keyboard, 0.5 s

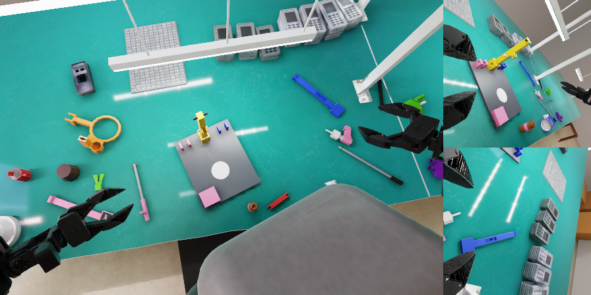R 420 679 286, -56 58 59, 74 4 67, 92. L -265 709 53, 80 27 54, 37 48 -79, 45. Camera 861, 0 96 27, 100 0 0

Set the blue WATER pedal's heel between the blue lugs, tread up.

R> a8 f88 w59 k10 q5 l10
